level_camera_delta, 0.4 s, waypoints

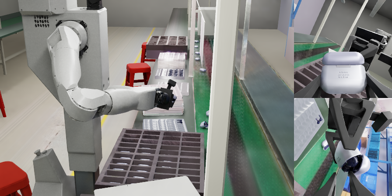R 123 633 1707, 41 38 83, 22 -92 32, 19. L 116 645 1750, 18 -24 -95, -88 -46 -5, 58. Camera 877, 0 34 94, 100 0 0

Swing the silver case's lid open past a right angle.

R503495504483490497501 L499501499500500500489
